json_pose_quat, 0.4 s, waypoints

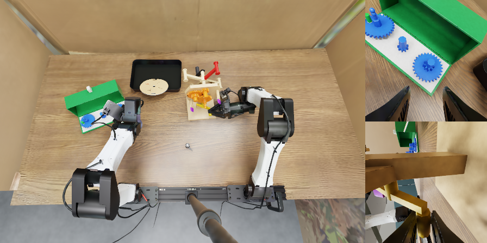R 366 -95 63, -7 97 -23, 1 -23 -97, 15. L 347 318 112, 51 56 -65, 83 -52 20, 37. Camera 33 34 893, 33 1 -94, -1 -100 -1
{"right": {"position": [0.366, -0.095, 0.063], "rotation": [0.619, -0.785, -0.027, 0.025], "gripper": 0.015}, "left": {"position": [0.347, 0.318, 0.112], "rotation": [0.114, -0.774, -0.476, -0.400], "gripper": 0.037}}

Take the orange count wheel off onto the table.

{"right": {"position": [0.367, -0.094, 0.064], "rotation": [0.621, -0.783, -0.026, 0.024], "gripper": 0.000}, "left": {"position": [0.342, 0.210, 0.139], "rotation": [0.124, -0.772, -0.257, -0.568], "gripper": 0.038}}
